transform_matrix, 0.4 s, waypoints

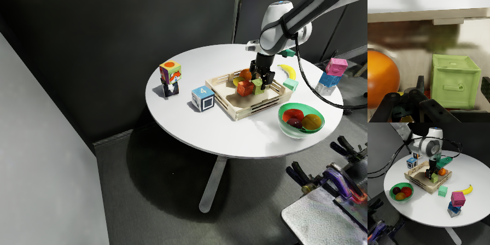R 679 -74 45, 0 0 -100, -99 11 0, 77. Camera 144 546 568, 65 -26 -71, -43 -90 -7
matrix: -0.108 -0.994 -0.002 0.679 -0.994 0.108 0.005 -0.074 -0.004 0.003 -1.000 0.045; gripper: 0.077

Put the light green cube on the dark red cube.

matrix: -0.130 -0.991 -0.001 0.680 -0.991 0.130 -0.002 -0.073 0.002 0.001 -1.000 0.038
